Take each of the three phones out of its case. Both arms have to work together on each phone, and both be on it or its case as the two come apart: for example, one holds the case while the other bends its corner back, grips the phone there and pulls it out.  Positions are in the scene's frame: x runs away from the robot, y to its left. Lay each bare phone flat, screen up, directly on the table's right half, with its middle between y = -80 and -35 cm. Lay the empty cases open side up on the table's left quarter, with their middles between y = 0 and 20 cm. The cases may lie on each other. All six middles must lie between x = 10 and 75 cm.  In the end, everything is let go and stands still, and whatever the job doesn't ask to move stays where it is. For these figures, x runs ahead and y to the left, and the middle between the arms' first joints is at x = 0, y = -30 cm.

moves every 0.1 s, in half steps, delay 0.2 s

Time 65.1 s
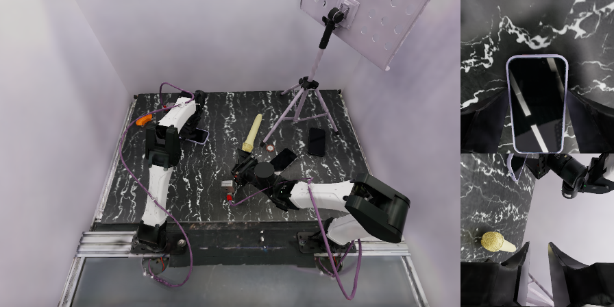C559 R499675354431527568477404515025 L439708407447583520534500594075

L565404476514562488490
L573410484517566486490
L576422487515568484490
L572432486515568484490
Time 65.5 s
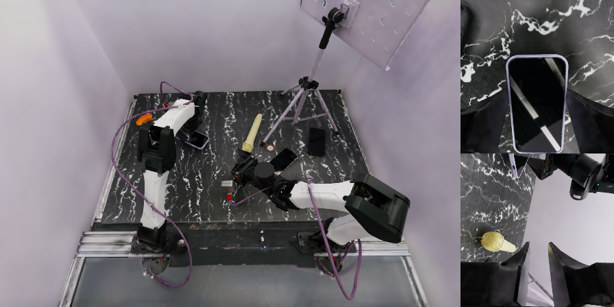C559 R499675354431527568477404515025 L443702401451583527552502586075

L572434483514568486490
L572432483515568484490
L576426484515570484490
L577426483517570483490
